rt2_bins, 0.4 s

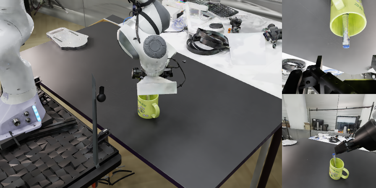R 416 -257 189, 46 46 -76, -74 68 -4, 88. Camera -383 -1014 907, 57 58 -59, 72 -70 0

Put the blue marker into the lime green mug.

0 128 127 130 128 128 129 0
